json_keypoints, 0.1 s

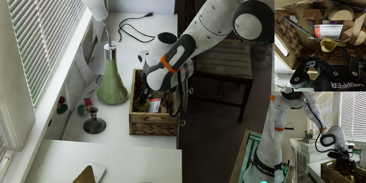R 536 -155 80, 29 -11 -95, -16 97 -16, 75. Camera 113 862 1004, 31 -71 -63, -91 -41 0
{"arm": {"points": [501.4, -142.5, 193.7, 544.0, -201.5, 87.1, 528.6, -108.8, 72.1]}}

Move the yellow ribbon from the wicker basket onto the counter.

{"arm": {"points": [502.8, -142.7, 193.0, 545.5, -201.3, 86.4, 530.4, -109.6, 71.5]}}
